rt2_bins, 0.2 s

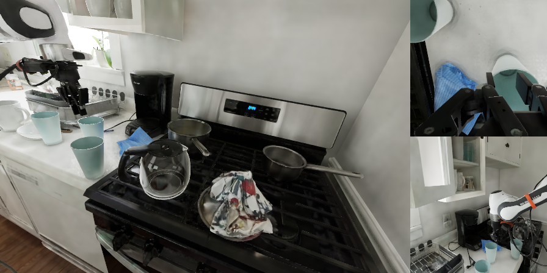R 454 103 182, 5 -13 -99, -10 99 -14, 34. Camera 149 -575 423, 81 40 -44, 49 -87 11

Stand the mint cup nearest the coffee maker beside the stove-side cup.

0 137 140 128 128 127 124 158
